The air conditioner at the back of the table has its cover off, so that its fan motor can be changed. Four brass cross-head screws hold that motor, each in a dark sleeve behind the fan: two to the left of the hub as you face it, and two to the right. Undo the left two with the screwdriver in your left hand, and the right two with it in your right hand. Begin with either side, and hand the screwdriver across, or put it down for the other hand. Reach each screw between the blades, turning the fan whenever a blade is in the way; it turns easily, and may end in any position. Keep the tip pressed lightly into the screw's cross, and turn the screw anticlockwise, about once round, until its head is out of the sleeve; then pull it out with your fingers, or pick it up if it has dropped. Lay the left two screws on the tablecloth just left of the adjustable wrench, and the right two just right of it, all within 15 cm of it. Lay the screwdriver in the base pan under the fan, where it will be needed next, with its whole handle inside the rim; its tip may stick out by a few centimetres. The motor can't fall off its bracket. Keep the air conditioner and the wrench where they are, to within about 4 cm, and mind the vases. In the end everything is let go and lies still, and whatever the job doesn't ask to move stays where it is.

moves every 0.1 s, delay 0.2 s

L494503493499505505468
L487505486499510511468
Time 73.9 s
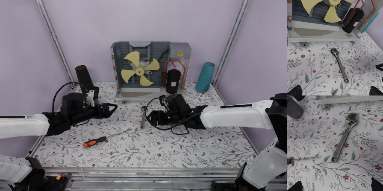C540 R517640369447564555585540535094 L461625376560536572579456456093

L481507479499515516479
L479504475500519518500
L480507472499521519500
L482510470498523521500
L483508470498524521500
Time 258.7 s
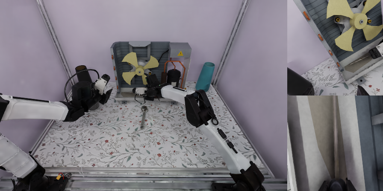C540 R503659443463565566512433573025 L452615404528518594585542467059

R502504500
R500504499
R499502498
hold
R498498499
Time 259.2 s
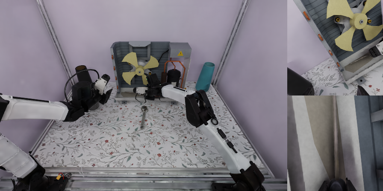C540 R504659443464566566512433573025 L452615404528518594585542467059

R498498500
R499498500
R498498500
R498498500
R499498500
R499498500
hold
R499498500501500500514 L500501500499500500471
R499499500500500500514 L500501500499500500471
R500499500500500500513 L500501500500500500479
R501502498
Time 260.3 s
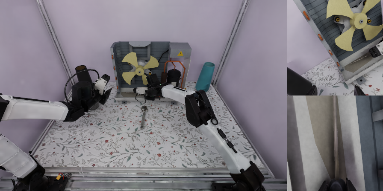C540 R504659444464566566512433573031 L452615404528518594584542467041

R501503498
R501503498
R501503498
R501502499
R500502498
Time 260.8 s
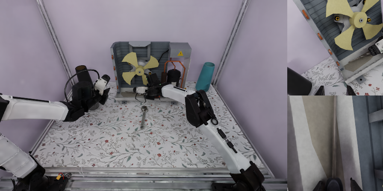C540 R504659444464565567512432573037 L452616404528519594584542467030

R505494489
R510484480
R516475471
R519467466
R514464476502504507500
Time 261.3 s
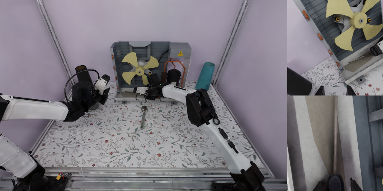C540 R506658441464566566512433573037 L452615404528518594584542467030

R509464485505507513500
R504466494507511520500
R500466499508514525500
R499464503509515528500
R498460505510516530500
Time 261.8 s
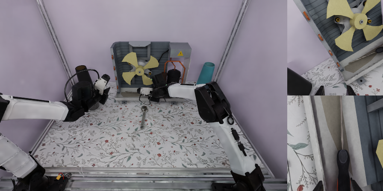C540 R511653432464566566519436575037 L452615404528518594585542467030

R499455506511517530500
R499452507512517531500
R499451506512518531500
R500452505512518531500
R500453504512518531500
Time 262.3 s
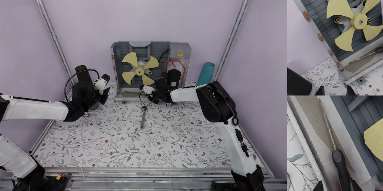C540 R512651431460554574547443567037 L452615404528518594585542467030

R502454504512518531500
R503454504512519531500
R505453503512519531500
R506453502511519531500
R507454501511519531500
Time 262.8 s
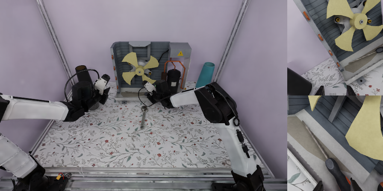C540 R511646432462539584573457553037 L452615404528518594585542467030

R508454501511519531500
R509455500511519531500
R510458499511519531500
R511461499510519530500
R511465498509519530500 L510500510501497500500
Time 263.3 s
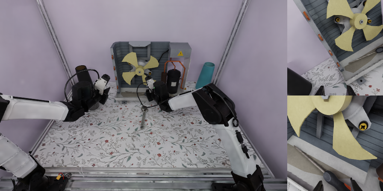C540 R511638433469523592591478536037 L452615404528518594585542467030

R512469498508519530500 L520499521503494500500
R511475498507515523500 L520497521504495499500
R511477499507514521500 L525487525507493497500
R510479500507513520500 L526479526509492496500
R509479500507513521500 L530474532511490495500
